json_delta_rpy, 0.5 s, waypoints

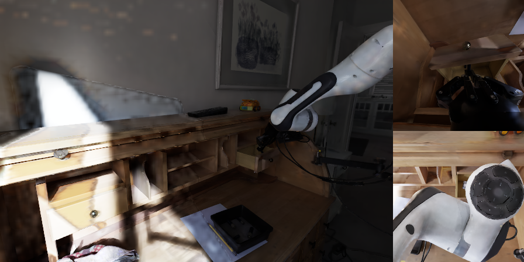R 687 -184 243, 52 -12 -84, 22 98 0, 10. Camera 179 679 539, 75 -63 -21, -65 -76 0

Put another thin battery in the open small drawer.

{"arm": {"position": {"x": 20.7, "y": -2.8, "z": -22.7}, "rotation": {"roll": 0.2, "pitch": -0.5, "yaw": 0.8}, "grip": 0.00}}
